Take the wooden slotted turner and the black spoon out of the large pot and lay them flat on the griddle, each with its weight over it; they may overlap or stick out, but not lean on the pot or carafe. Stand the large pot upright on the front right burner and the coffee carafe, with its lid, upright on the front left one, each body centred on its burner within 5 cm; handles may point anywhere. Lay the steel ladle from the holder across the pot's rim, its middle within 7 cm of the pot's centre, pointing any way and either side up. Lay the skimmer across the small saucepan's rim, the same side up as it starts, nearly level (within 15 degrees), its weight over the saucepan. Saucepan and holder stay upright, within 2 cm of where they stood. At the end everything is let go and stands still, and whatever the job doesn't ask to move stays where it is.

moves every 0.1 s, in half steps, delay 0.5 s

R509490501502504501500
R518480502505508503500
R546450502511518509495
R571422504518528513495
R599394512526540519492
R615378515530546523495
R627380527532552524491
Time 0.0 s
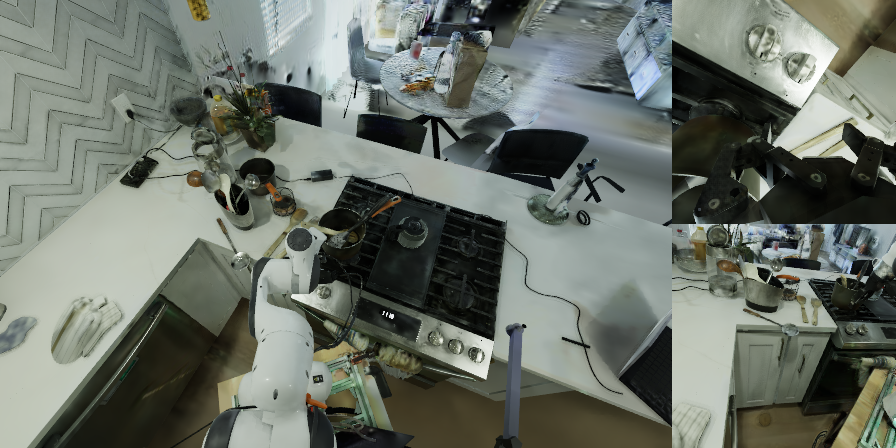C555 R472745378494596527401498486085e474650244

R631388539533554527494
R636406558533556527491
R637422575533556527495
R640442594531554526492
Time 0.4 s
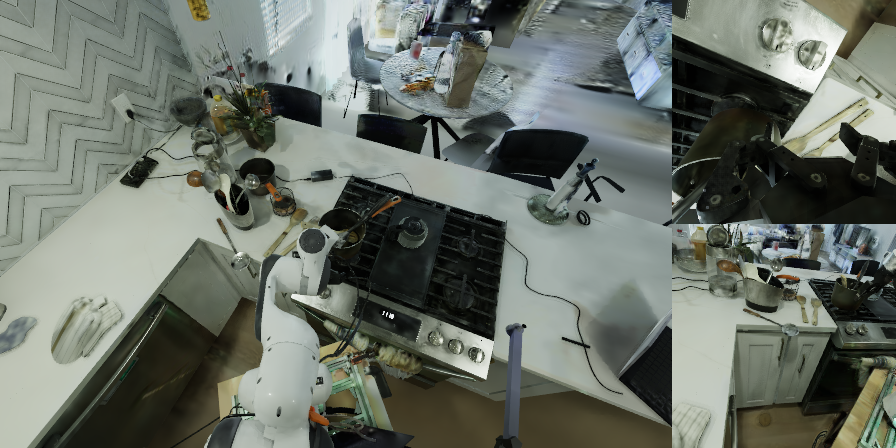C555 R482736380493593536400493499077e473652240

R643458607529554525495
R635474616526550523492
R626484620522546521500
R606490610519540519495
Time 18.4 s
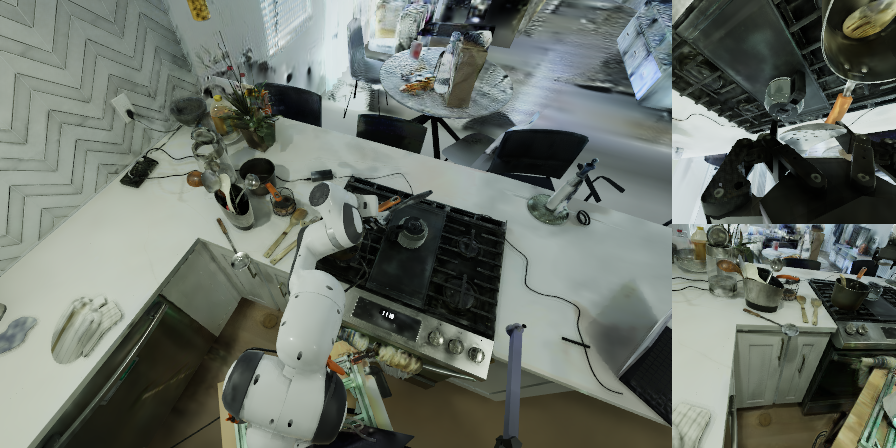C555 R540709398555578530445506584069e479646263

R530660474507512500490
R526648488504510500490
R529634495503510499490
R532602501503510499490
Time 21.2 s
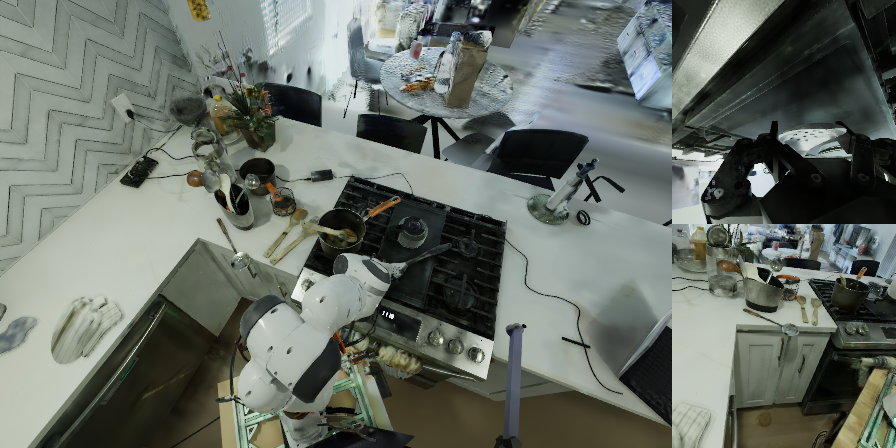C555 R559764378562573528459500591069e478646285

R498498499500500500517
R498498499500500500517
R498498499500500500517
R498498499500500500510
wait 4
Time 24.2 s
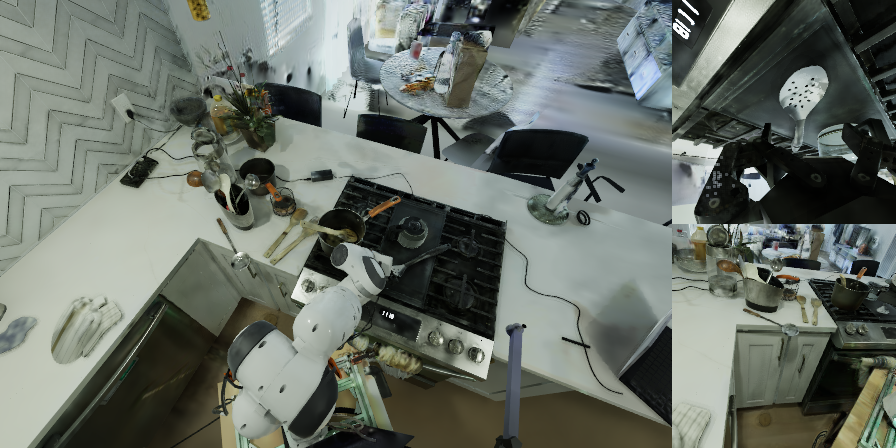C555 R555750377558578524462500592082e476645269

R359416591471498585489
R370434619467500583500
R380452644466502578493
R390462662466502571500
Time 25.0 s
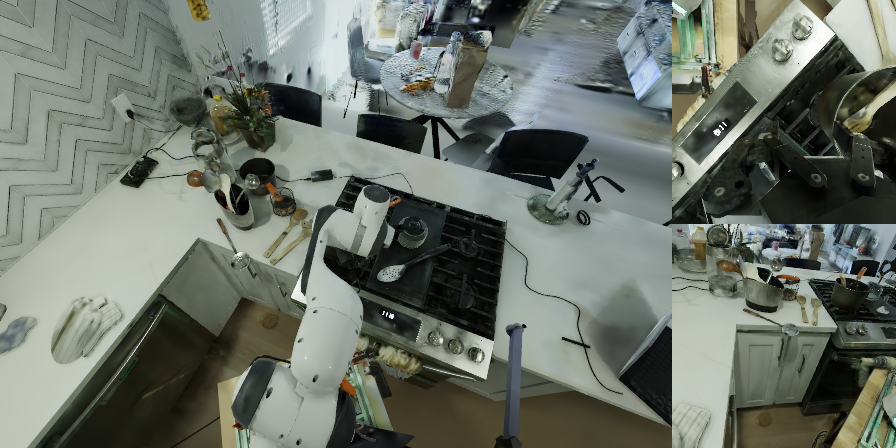C555 R514722376482598502466492594066e482647263

R467508602482496522500
R482508578487498513500
R497508554492498505500
R502504539
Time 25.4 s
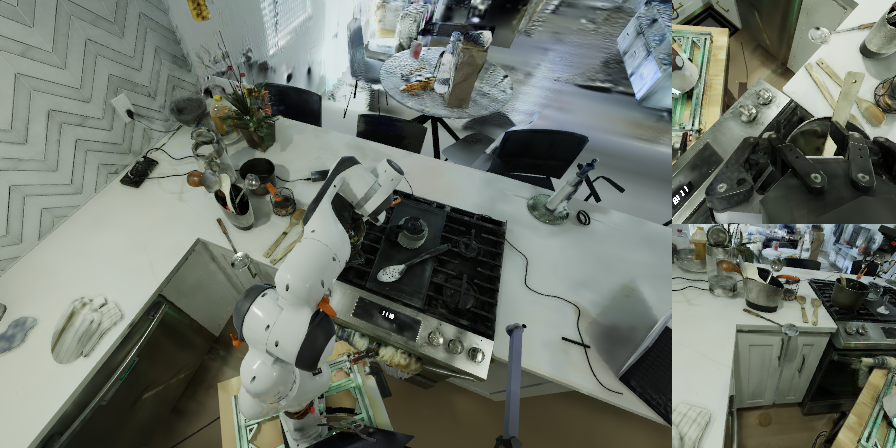C555 R493714394444582489471493595059e474648297

R503504530
R501506529
R499510528
R499514528496502495500
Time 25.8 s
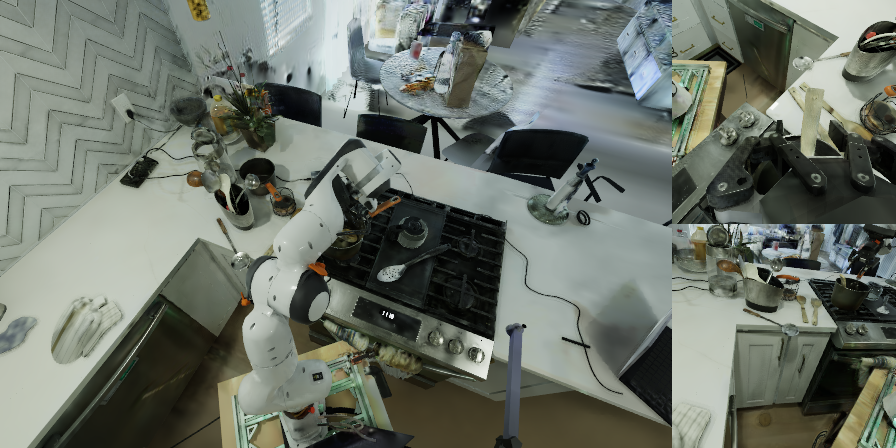C555 R486714405432571482470496595057e472657319

R500514523496502495500
R498512518496502495500
R500504512
R500498504
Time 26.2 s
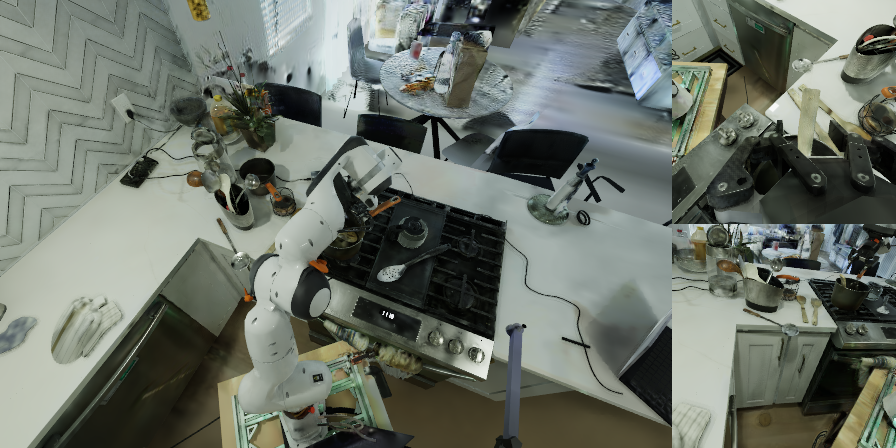C555 R487713407432570481469496595057e473659322

R501494498
R500492496
R500494496
R498496496
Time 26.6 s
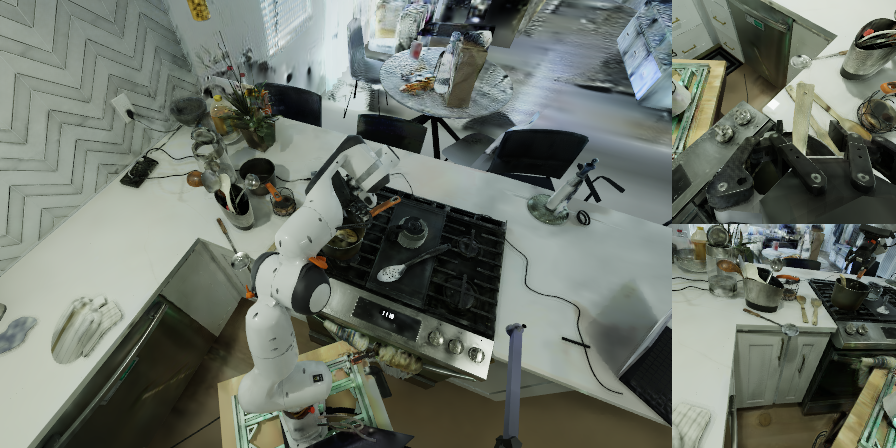C555 R486715410433571480469498595057e473661324

R496496495
R495498497
R495498497
R495498497
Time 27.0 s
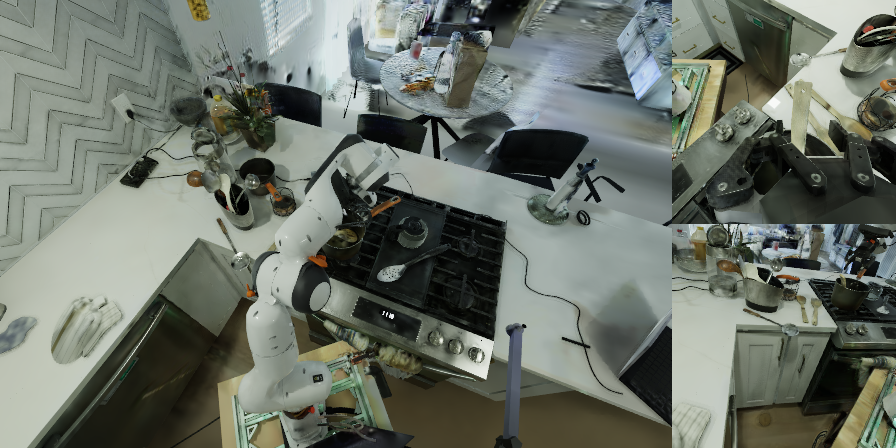C555 R487715410434572480470499595057e473662325

R495500497
R495500497
R497502498
R498504496
R499504497
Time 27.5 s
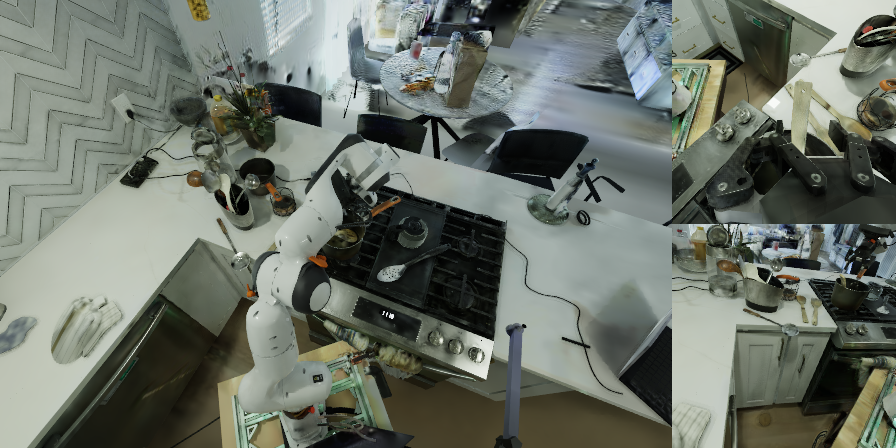C555 R487715410433572480470499595057e473662325

hold
hold
hold
hold
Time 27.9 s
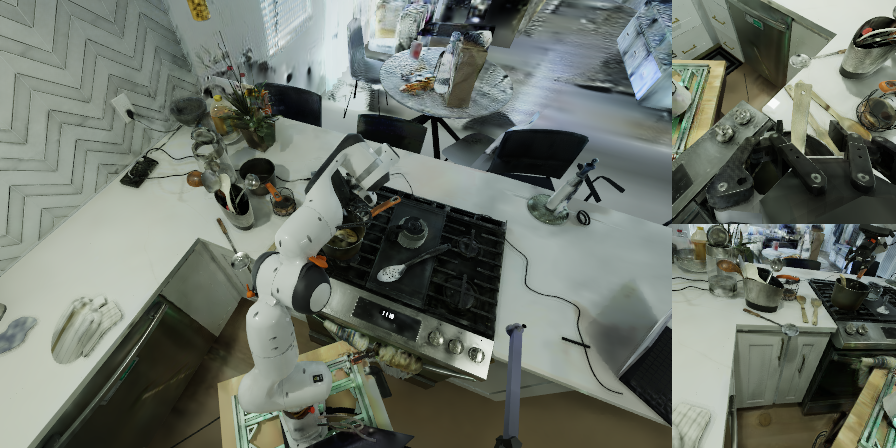C555 R487714410433572480470498595057e473661325

hold
R503502502
R503502502
R494512501
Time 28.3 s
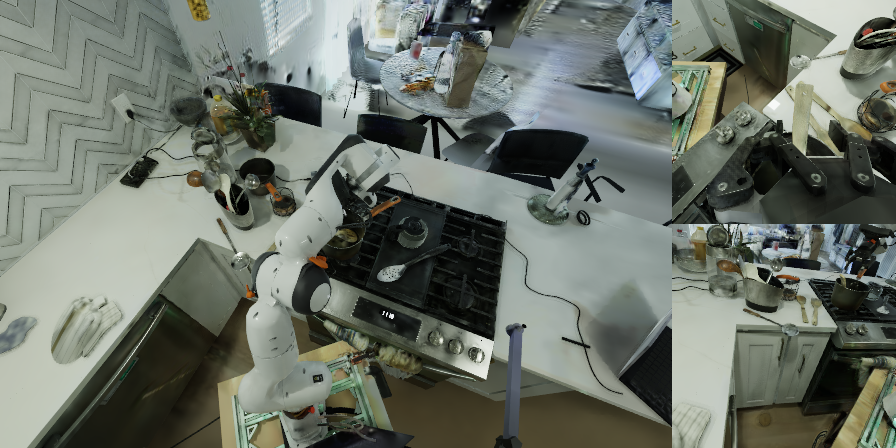C555 R486714410433571480470499595057e473661324

R486524500498504499500
R466544493
R451560488497506498500
R449558483497504498500
R453550480
R467532482
R479520485
R491510488
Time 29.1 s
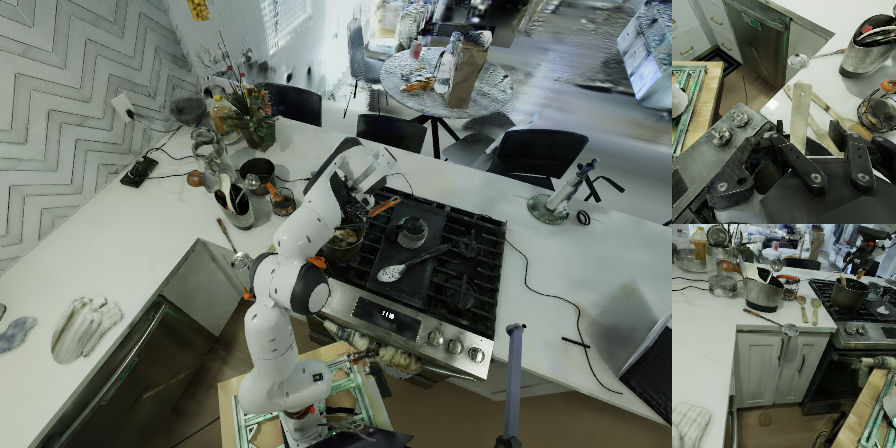C555 R484718410433571481471499596057e471660323

R499502490
R503500495501502498460
R505498496501502498460
R506498499499502497460
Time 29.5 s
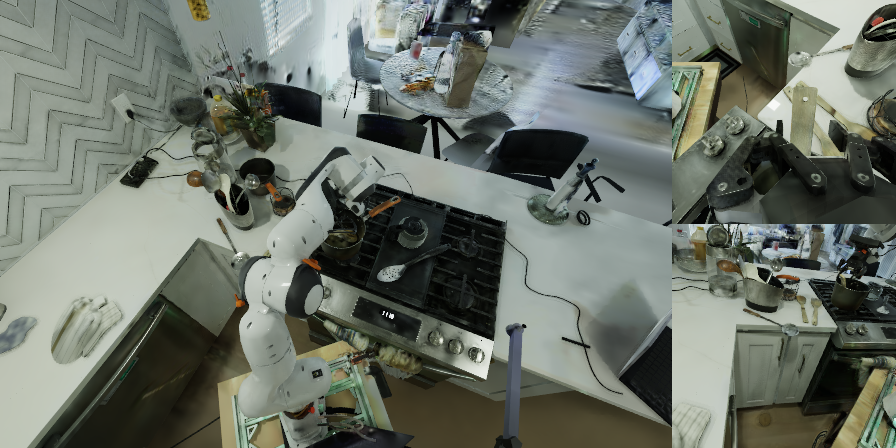C555 R476726409433571480472500596057e468658320

R506498499499500497460
R504498500499500497466
R503498499500500500472
R502500501500500500472
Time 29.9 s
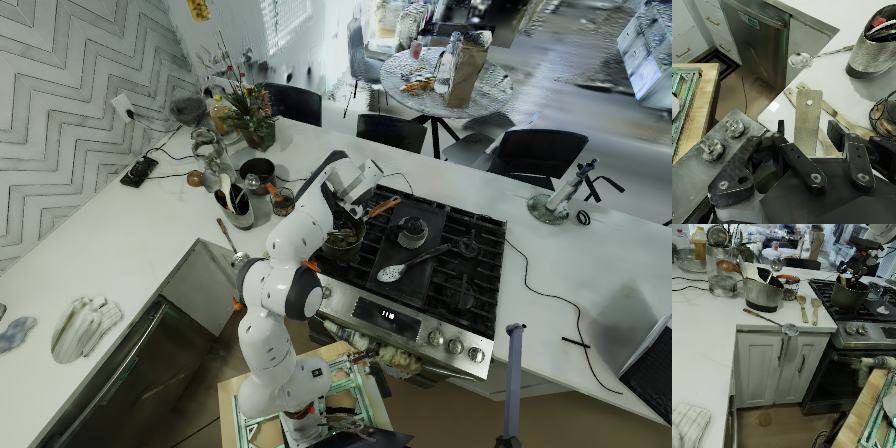C555 R475727408432571481472500596049e468657318

R502500501500500500472
hold
hold
hold
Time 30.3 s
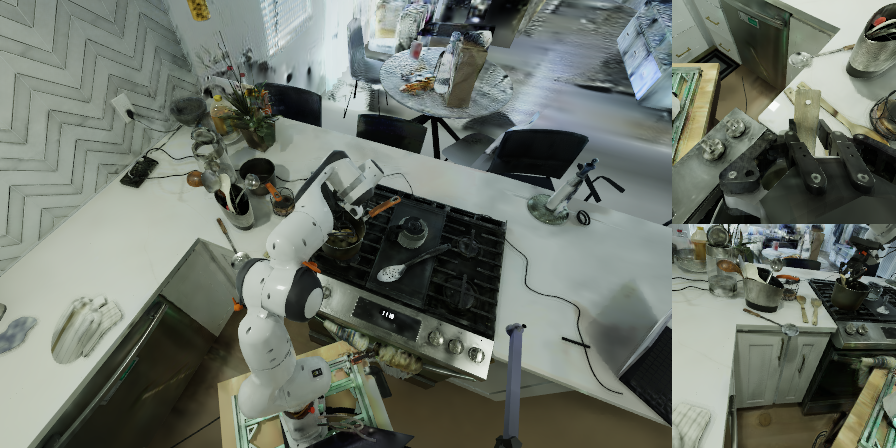C555 R475727407433571481473500596028e468656318

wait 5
R500484500
R496470500501500498490
R484426495500500496490
R474386493501500494490
R470346484503498492490
R470320472502496489490
R499318457502494485490
R525324448503492483490
R556362440504490482490
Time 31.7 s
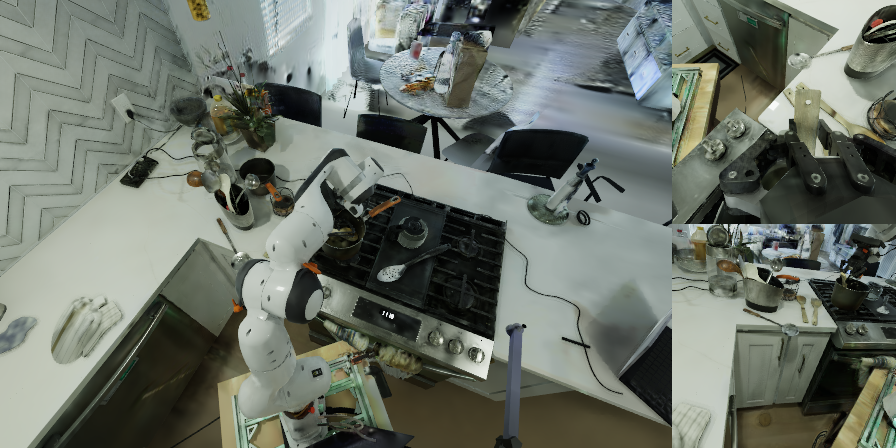C555 R475723408433572482474500596028e468655316

R574396438504490479490
R598464429505488477490
R611516420506484475490
R615568413506480475490
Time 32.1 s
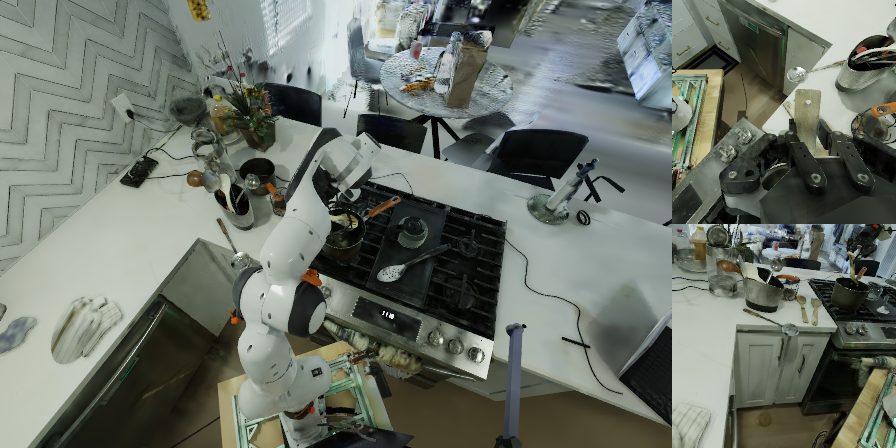C555 R473698404438577484473498596028e470651309

R608602414508480479490
R596628414509480485490
R581640414510480487490
R573646413512480489490
